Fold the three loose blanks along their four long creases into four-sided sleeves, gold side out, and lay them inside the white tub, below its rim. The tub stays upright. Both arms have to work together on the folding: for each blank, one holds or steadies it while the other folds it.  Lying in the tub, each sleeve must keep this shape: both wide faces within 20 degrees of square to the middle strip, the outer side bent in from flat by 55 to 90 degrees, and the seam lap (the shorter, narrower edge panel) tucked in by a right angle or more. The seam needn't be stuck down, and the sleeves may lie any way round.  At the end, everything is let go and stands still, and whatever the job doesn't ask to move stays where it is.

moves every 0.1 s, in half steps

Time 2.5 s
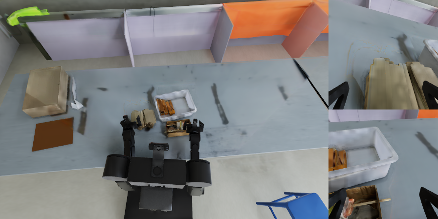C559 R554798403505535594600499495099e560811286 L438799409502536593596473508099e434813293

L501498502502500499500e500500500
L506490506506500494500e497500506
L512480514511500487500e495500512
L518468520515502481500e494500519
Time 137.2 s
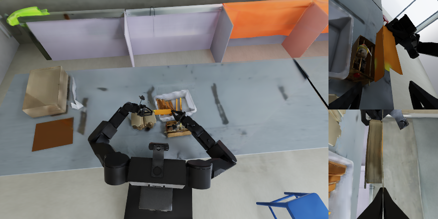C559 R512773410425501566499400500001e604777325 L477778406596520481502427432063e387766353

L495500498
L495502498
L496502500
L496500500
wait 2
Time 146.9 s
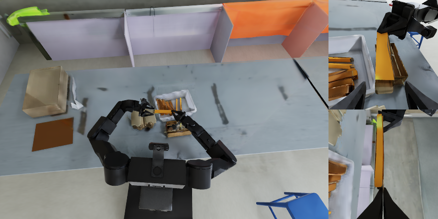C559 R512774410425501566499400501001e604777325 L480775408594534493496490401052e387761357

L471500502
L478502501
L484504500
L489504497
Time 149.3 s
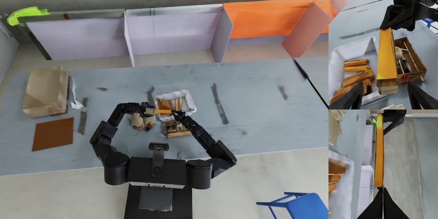C559 R512774410425501566499400501001e604777325 L481777409593535507500519402060e389770352

L527500495505502497500
L524500494
L522500495504500498500
L515502494
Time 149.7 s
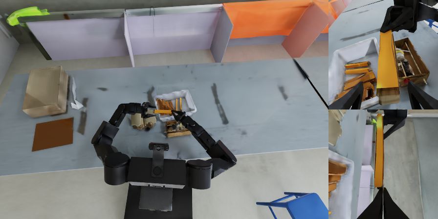C559 R512774410425501566499400501001e604777325 L484777409593535508500521402060e390771352

L512500493
L509500495
L509500495
L509500495
L509500495
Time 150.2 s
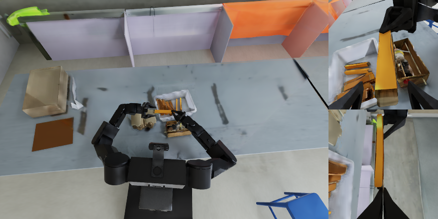C559 R512774410425501566499400501001e604777325 L484777409593535508500522402060e390772352

L507502496
L504500498
L502500499
hold
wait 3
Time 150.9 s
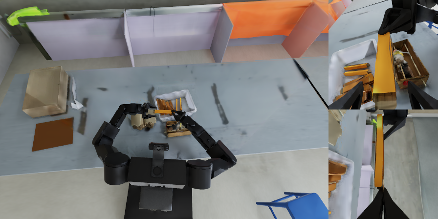C559 R512774410425501566499400501001e604777325 L485777408594534508500522402060e391772352

L501500502500500500484
L499498503500500500484
L499498503500500500481
L499498503500500500491
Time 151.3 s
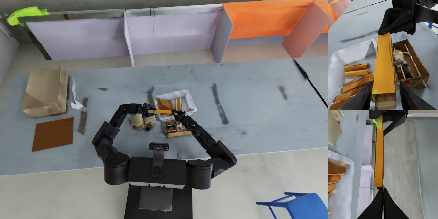C559 R512774410425501566499400501001e604777325 L485777408594534508500522402035e391772352

L499498503500500500495
L497498504
L497498504
L499496503
L499498503500500500494
L499500503500500500494
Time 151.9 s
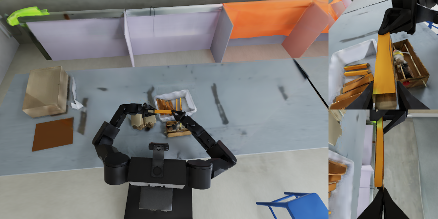C559 R512774410425501566499400501001e604777325 L485777408594534508500522402029e391772352

hold
hold
hold
hold
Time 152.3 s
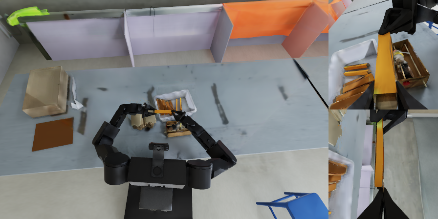C559 R512774410425502566499400501001e604777325 L485777409594534508500522402027e391772352

L501498502500500500494
L501498502500500500494
L499498503500500500495
hold
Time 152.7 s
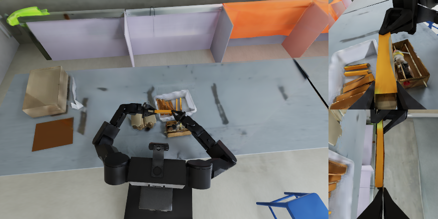C559 R512774410425502566499400501001e604777325 L485777409594534508500522402026e391772352

hold
hold
L498498501500500500506
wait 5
L499500498500500500514
L500500500500500500511
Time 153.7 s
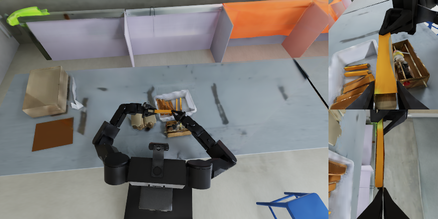C559 R512774410425501566499400501001e604777325 L485777409594534507500522402033e391772352

L499500498500500500506
hold
hold
hold
L501502497500500500514
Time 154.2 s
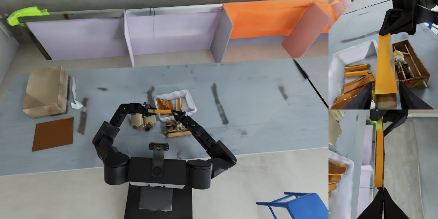C559 R512774410425501566499400501001e604777325 L485776409594534507500522402039e391772353

L499502498500500500514
L499504498500500500509
L499504498
hold
